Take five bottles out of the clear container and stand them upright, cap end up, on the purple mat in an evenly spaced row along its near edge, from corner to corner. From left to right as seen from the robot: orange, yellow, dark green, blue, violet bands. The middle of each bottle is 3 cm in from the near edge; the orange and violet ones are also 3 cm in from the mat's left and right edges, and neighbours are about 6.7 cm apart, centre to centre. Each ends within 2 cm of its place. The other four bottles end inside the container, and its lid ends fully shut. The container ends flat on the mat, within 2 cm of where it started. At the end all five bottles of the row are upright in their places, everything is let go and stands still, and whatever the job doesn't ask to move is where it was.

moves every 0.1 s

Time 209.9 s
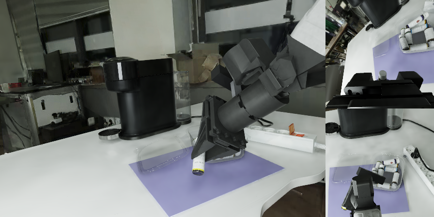C512 R518553354444559558582552525020

R494495507526479505490
R495498506526479504490
R495500504526479504490
R496502502525478504490
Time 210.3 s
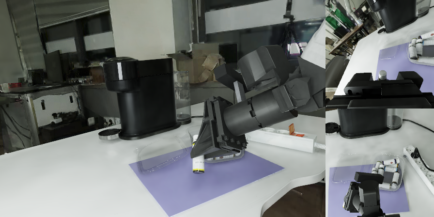C512 R517552355429543556571546554020

R496501502525478504490
R497500502525478504490
R496497503527479504490
R495495504527479504490
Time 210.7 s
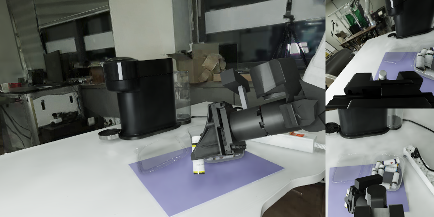C512 R517553356418529549557535575020

R495496503527479504490
R496497502527479504490
R497499502527479504490
R498499502527479504490
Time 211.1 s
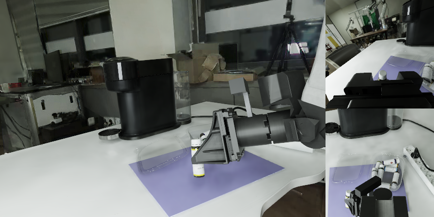C512 R517554356409518537540521589020

R498502503527480504490
R498506504526482504490
R499513503521486503490
R500517502516489502490
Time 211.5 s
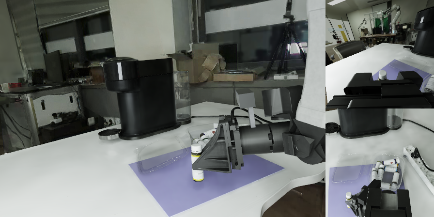C512 R516557356404511525526506596020

R501517501511493501490
R502517501508496501490
R502515501505498501490
R502514501503500500490
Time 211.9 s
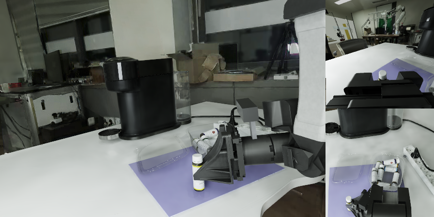C512 R516563355402509520520502598020

R503512500501500500490
R503511499500500500490
R503512497499500499490
R504512497
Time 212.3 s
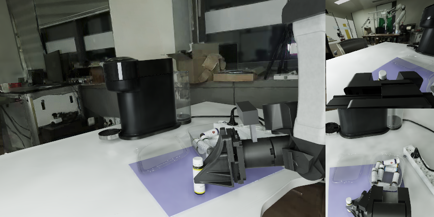C512 R517564355402510520520502598020

R503506499501500500490
R503502500
R503502500
R503502500
R503502500
R503502500
R502502500
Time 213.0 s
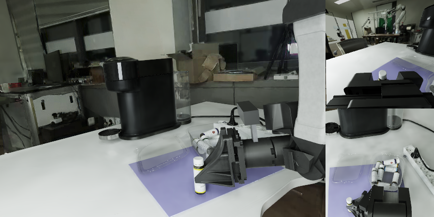C512 R517564355402510520520502598020

R501502500
R500502499
R500502499
R500502499
R500502499
R500502499
R500502499
R500502499
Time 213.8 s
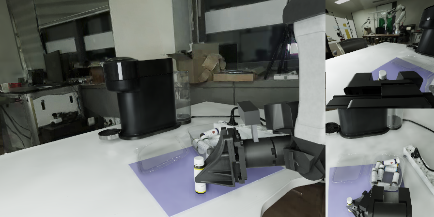C512 R517564355402509520520502598020

R500502499
hold
hold
hold
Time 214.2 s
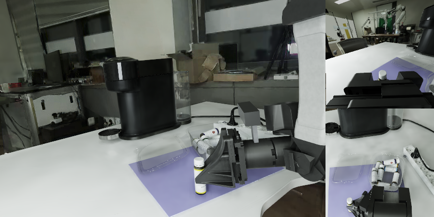C512 R517565355402509520520502598020

R500500499500500500527
R500500500501500500527
R500500500500500500521
hold
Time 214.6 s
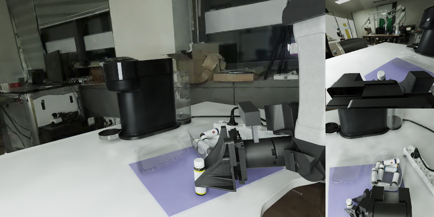C512 R517564355402509520520501598047

hold
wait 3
R503488499501500500500
R506475499
R510465498
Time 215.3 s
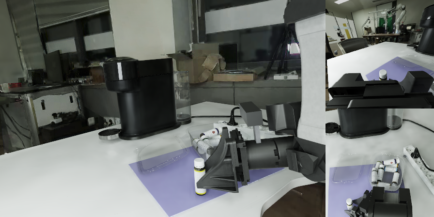C512 R518563354402510520520502598046

R512454501501500501500
R513450504499504501500
R513453504495507501500
R508457501490511502491
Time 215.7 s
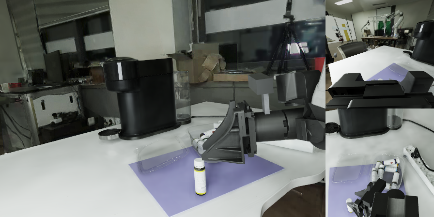C512 R521550355403508522522499597046

R504460501486516504491
R503466502482521505500
R504469505480525506500
R503470506479527506500
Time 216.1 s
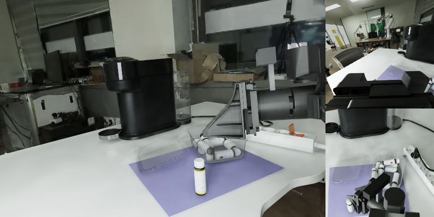C512 R523537355407507537537511592038

R503471505479527507500
R504468510481527508500
R505467514482528509500
R507483522480528508500
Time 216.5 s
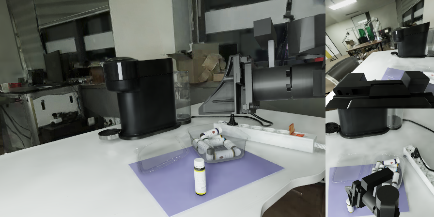C512 R523527356417507555554526580038

R509498528478528507500
R512505537478528507500
R514505541479528507500
R514506542480528507500
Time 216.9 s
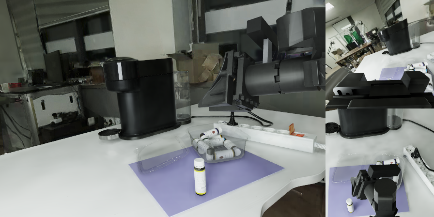C512 R525528364429513569567540562038

R514507541480528507500
R514508540480528507500
R513508539481528507500
R514509538481528507500
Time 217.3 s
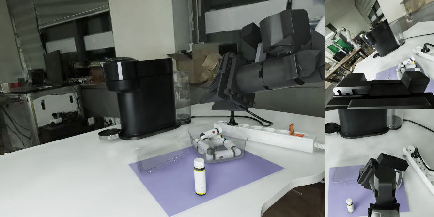C512 R529530378447523582577554535038

R514509536481528507500
R515509536481528507500
R516509535481528507500
R515510534481528507500
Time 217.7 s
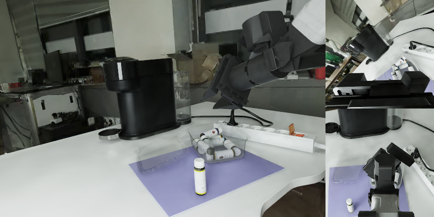C512 R532531388463532587578561511038

R515512533481528506500
R516513531481528506500
R516514530481527506500
R516515529480527506500
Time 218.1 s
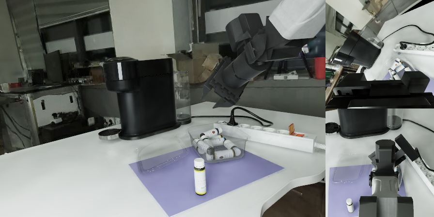C512 R534533401482545587573566482038

R517516529480528505500
R518518528480528505500
R519519526480528505500
R520521525480528504500
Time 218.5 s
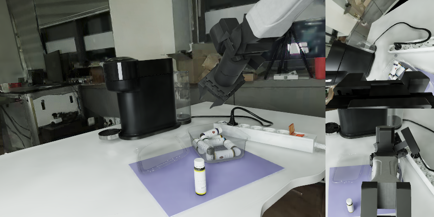C512 R535536412496558582562565457038

R522521524480528504500
R523520522481526503500
R523519518483523502500
R520516508486518500500
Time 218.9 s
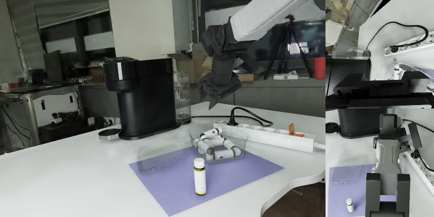C512 R537540423507568573549561438038

R516518501489514499500
R512519497491510499500
R509516499493508499500
R508513500495506498500
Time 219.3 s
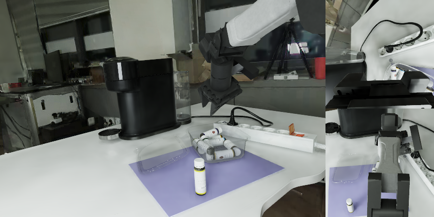C512 R539546424511574566545556430038

R508509501497505498500
R508503500499505498500
R508502500499504498500
R508503498498504498500
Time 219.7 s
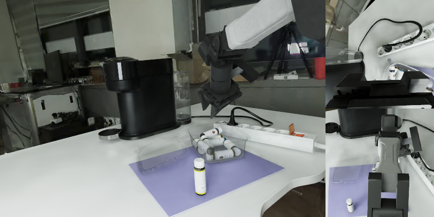C512 R539548423511576565545554429038

R508506497498503497500
R508508496497503497500
R508508496497503497500
R508508496497503497500
R508508496497503497500
R508507496497503497500
R508507497497503497500
R508507497498503497500
R507506498498503498500
R506502499
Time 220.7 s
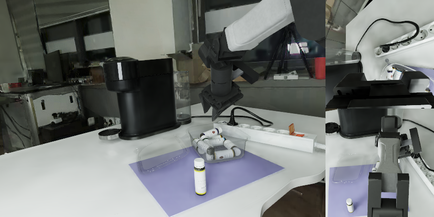C512 R540550422513577563545552427038

R504500500
R503499501
R501499501
R500498501
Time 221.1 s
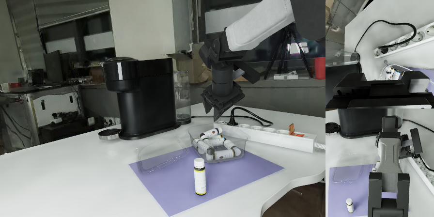C512 R541550422515577562545550426038

R499498501
R499498501
R499499501
R499499501
R499499501
hold
R499498501
R499499501
hold
R499499501
R499498501
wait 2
R496500504501500500500
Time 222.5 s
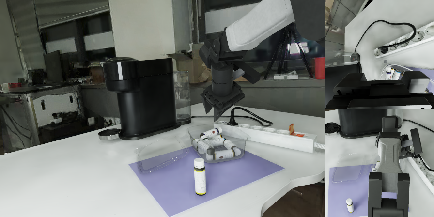C512 R541550422515577562544551426038

R493501507502500499500
R493504506
R494507502
R498508499499500499500
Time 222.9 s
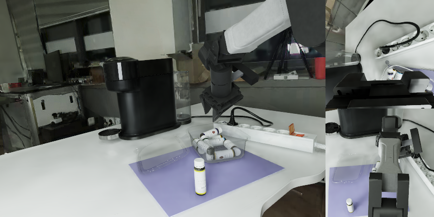C512 R540552424515577563544551426038

R500508498499500499500
R500508497498500499500
R499508496
R498508496
R498507496
R498507496
R498507496
R498507496
R498507496
R498507496
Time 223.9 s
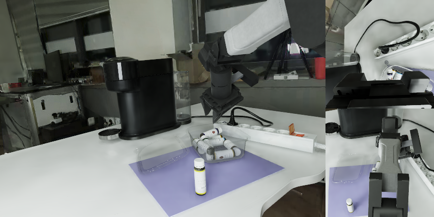C512 R541553424515577562544551426038

R499507496
R500505498
hold
hold
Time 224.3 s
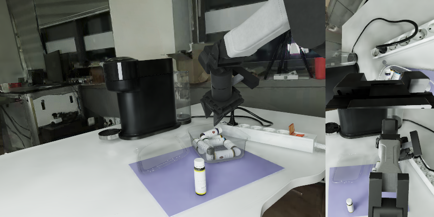C512 R541555423516578561545549425038

R500498501
R500498501
R500498501
R500498501
R500498501
R500498501
R500498501
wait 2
R500502500
R500505500499500500500
R500505499
R500507499
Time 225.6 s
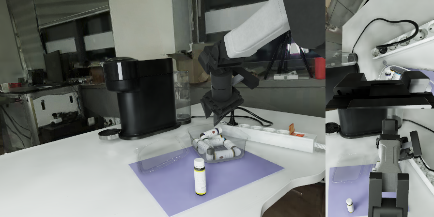C512 R541555423516578561545549425038

R500510499498500499500
R500509499
R500511499
R500510499498500500500
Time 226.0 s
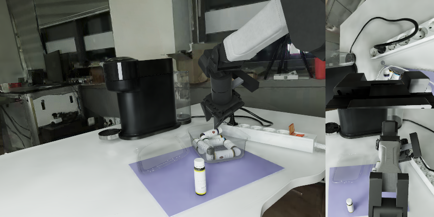C512 R541557423517578560545548425038

R500506499
R500508499
R499509499498499500500
R499511498
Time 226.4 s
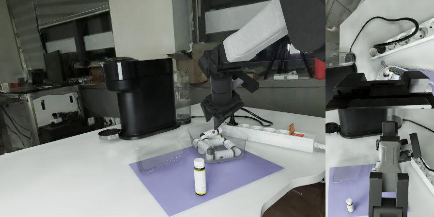C512 R541558423517579560545548424038

R499514497497499499500
R500513497497500499500
R500511498
R500511498497500500500
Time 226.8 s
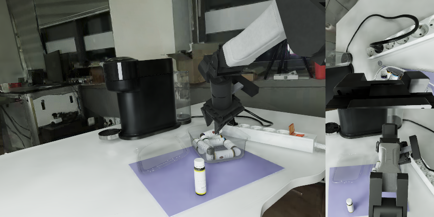C512 R541562422517580558545546423038

R500510498
R500508498
R499508498498499500500
R499509498
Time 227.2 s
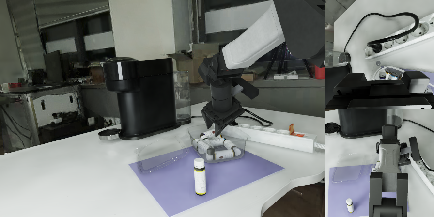C512 R542564422518580557545545423038

R499510497497499500500
R499512497
R499513496497499500500
R499513496497499500500
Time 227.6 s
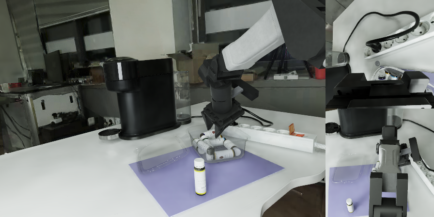C512 R542565422518580557545544423038

R500516495496499499500
R500518494495499499500
R501519493495499499500
R501520491494500499500
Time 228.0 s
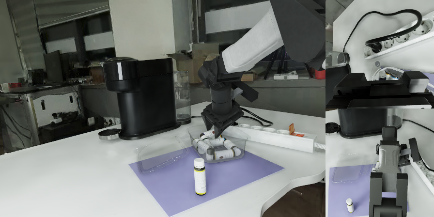C512 R541566422518580557545545423037

R501522490493499499500
R501523489493499499500
R500500500500500500500
R500500500
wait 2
R501508498498500499500
R501516496497500499500
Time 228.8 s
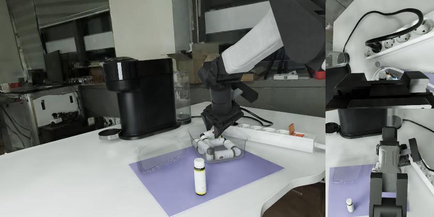C512 R541566423518580558545545423037

R501517496497500499492
R502519495496500499492
R502520495496500499492
R501519495496500499500
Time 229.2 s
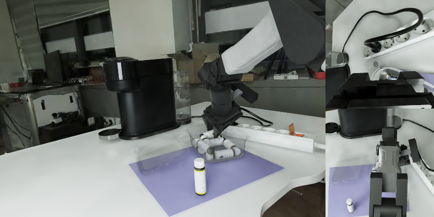C512 R542567422518580557545545423026

R500519495496499499481
R500519495496499499486
R501518495496500499487
R501518495496500500489
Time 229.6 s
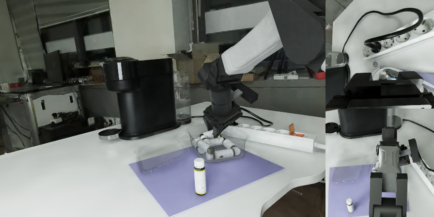C512 R541567422518580557545545423021

R500505497498500500489
R499493500501499501489
R498481502503499501490
R498468504505500502490
R498462503505500502490
R499456502505500502490
R500442501506499502490
R500429501507499503490
R500421500507499503490
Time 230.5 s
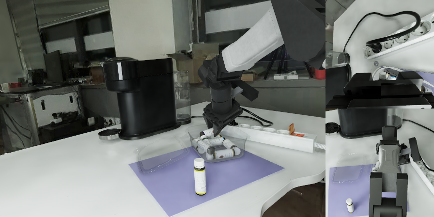C512 R542564422518580557545545423021

R498427501507499503490
R498430501506499502490
R498435502506499502490
R498437502506499502490
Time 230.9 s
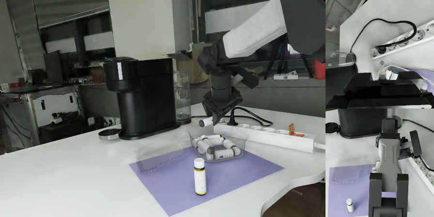C512 R541555423518579559545547424021

R499450500505499502490
R499461498503499502490
R500469496
R499471496502499501490
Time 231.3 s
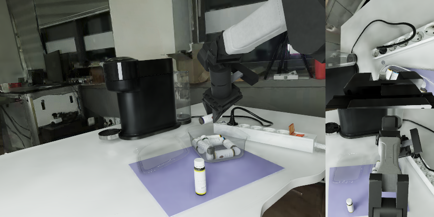C512 R541553423518579559545546424021

R499473497
R499476496501499501490
R500479496
R500481496
R499480496
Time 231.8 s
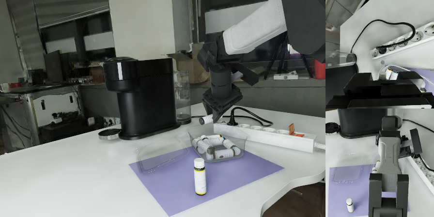C512 R542554422518580558545545423021

R499480497
R499477498
R499474500
R499475500
R498474500503499501490
R498474500
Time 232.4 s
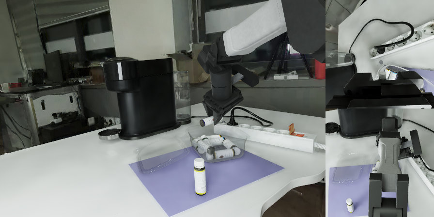C512 R542554421518580557545545423021

R499475500
R499478501
R498485501
R498495500
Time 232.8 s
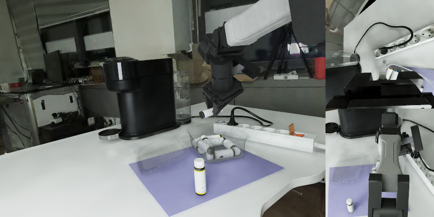C512 R542548422518578560545548424021

R499502500
R500504500
R499503501
R499504501
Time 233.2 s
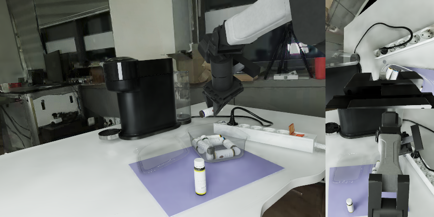C512 R542547421518578560545547424021

R499505500
R499506500
R499505500
R499506500
R500505500
R499506500
R500505500
R499505500
R500505500
R500505500
R500498487497502502490
R498492473494504503490
R499487464493506504490
R502479456492507504490
